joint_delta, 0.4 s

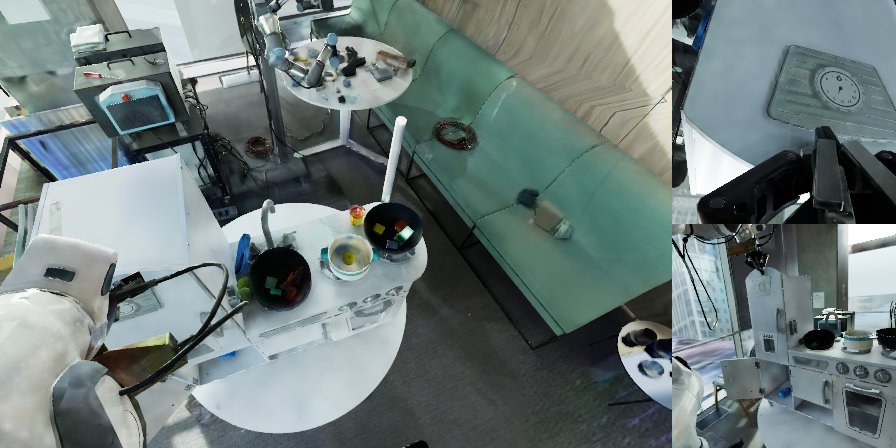R joints -38 -20 48 -90 17 115 -4, 566 232 850, 59 15 -79, -25 97 0, 1. Camera 298 -18 1284, 53 -19 -82, -33 -94 0

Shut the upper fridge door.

R524473475470528502477499
